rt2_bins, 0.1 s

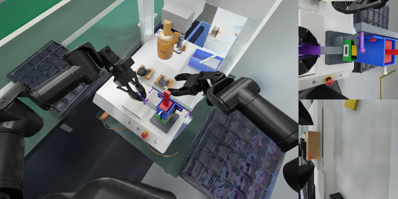R 571 -12 67, 20 75 -63, -96 26 1, 71. L 450 105 95, -29 -70 -65, -92 39 0, 16. Camera 160 -9 711, 42 12 -90, 26 -96 0

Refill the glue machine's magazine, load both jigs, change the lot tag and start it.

0 128 128 128 128 128 128 71 128 128 128 128 128 128 255
